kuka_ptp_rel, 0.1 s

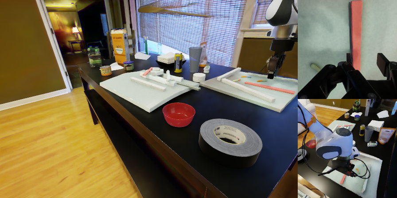R joints -45 22 -2 -133 1 154 -47, 342 -371 87, -4 2 -100, 1 100 2, 46. Camera 180 503 337, 71 -53 -46, -62 -78 -6

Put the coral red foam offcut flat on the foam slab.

PTP_REL {A1 0.24, A2 -0.07, A3 -0.18, A4 -0.21, A5 -0.09, A6 0.46, A7 0.17}
